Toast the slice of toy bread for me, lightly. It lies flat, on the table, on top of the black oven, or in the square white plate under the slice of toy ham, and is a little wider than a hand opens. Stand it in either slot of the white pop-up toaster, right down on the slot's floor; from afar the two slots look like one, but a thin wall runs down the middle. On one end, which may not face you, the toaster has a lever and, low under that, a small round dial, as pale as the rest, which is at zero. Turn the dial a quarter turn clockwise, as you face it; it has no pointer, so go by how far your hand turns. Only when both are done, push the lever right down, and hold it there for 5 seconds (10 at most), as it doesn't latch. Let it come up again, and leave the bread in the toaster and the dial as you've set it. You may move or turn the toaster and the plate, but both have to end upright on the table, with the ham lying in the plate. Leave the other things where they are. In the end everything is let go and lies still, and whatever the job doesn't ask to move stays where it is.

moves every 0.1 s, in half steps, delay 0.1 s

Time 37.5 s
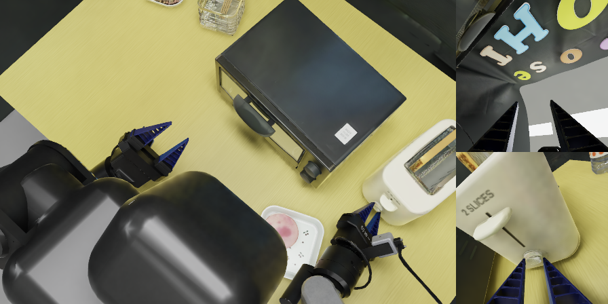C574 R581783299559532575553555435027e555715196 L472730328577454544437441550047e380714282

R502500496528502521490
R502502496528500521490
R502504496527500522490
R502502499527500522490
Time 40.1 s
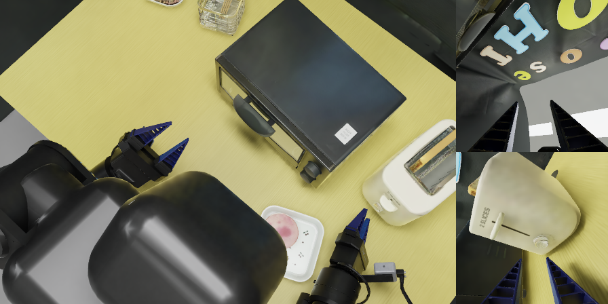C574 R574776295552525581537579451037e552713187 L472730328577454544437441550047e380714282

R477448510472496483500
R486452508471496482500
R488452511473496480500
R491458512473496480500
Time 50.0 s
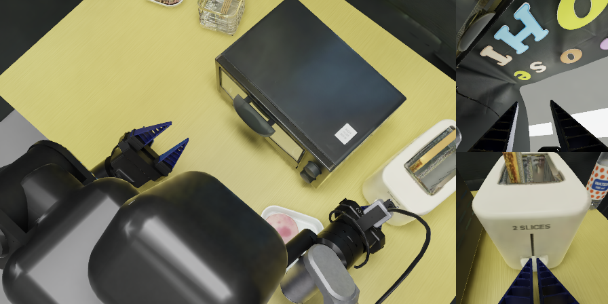C574 R582774298568549555563500422008e559713205 L472730328577454544437441550048e380714282

R496508495
R496508495
R496508495
R496508495
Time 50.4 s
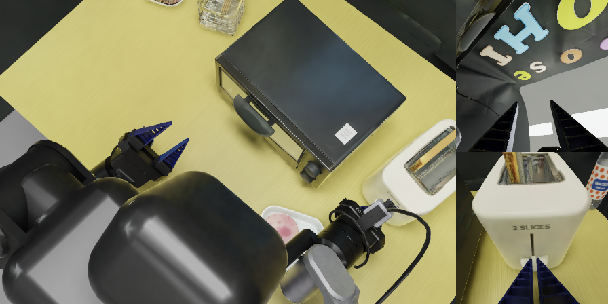C574 R582774298568549555563500422008e559713205 L472730328577454544437441550048e380714282

R496508495
R496496495498500501515
R496486495498500501515
R499462498498500501510
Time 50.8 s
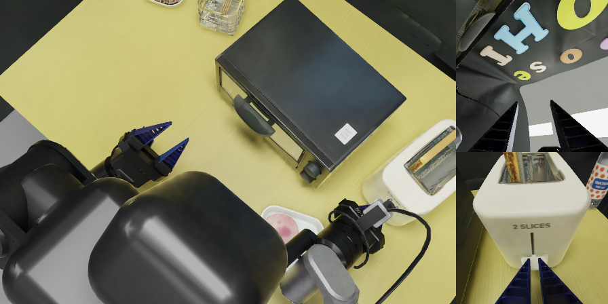C574 R581773297567550555563500422022e560713204 L472730328577454544437441550048e380714282

R502440503
R497428502
R492430499
R475448486
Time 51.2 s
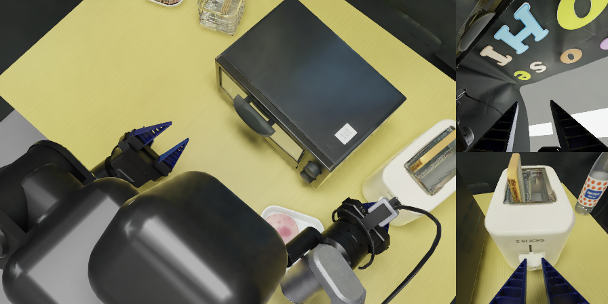C574 R580762296567551554563500422023e562710203 L472730328577454544437441550048e380714282

R467466480e488510481
R466480478e483514480
R475482484
R483484490
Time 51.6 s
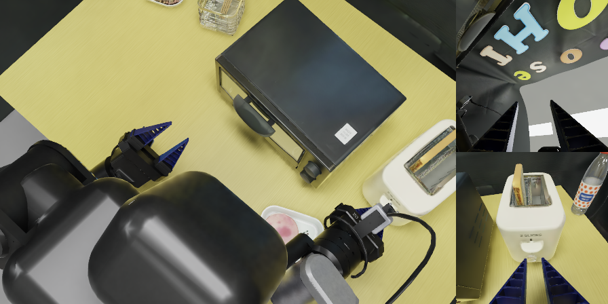C574 R574757292567551554563500422023e561711200 L472730328577454544437441550048e380714282

R484490492
R486494491
R487494492
R488494494
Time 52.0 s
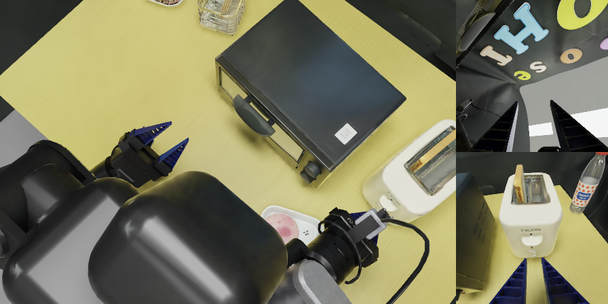C574 R572757290567551554563500422023e559712199 L472730328577454544437441550048e380714282

R489494496e484512489
R488496494e483514488
R491494494
R496494498
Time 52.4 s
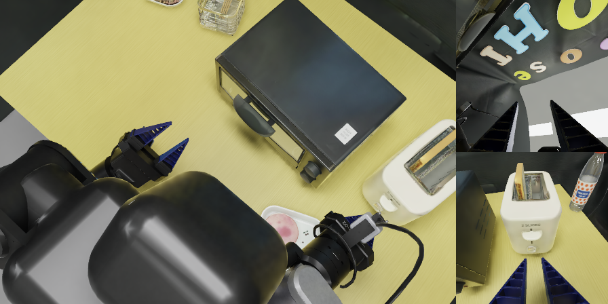C574 R570757288567551554563500422023e558713197 L472730328577454544437441550048e380714282

R498494501
R500494503
R500494503
R500494503
R500494503
R501496502
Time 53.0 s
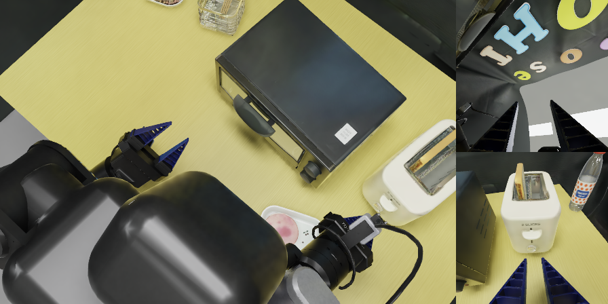C574 R569756288567550554563500422023e557713197 L472730328577454544437441550048e380714282

hold
hold
hold
hold
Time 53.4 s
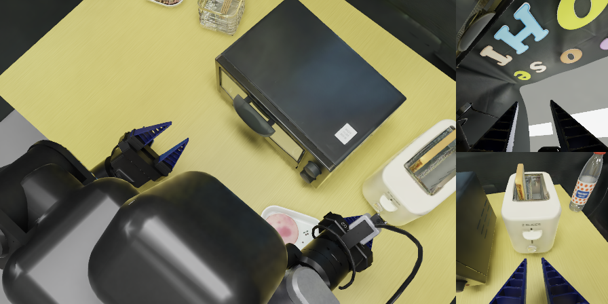C574 R569756288567550555563500422023e557713197 L472730328577454544437441550048e380714282

hold
hold
hold
hold
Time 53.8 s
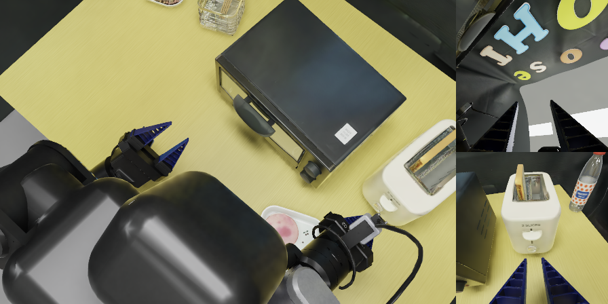C574 R569756288567550555563500422023e557713197 L472730328577454544437441550048e380714282

hold
hold
hold
hold
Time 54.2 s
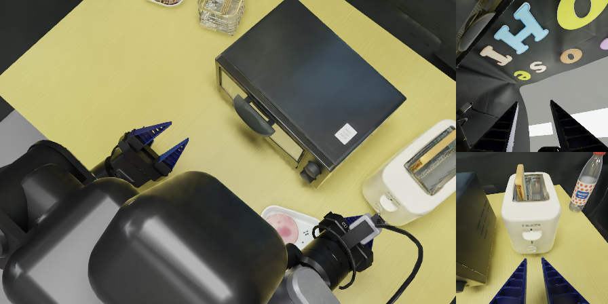C574 R569756288567550555563500422023e557713197 L472730328577454544437441550048e380714282

done
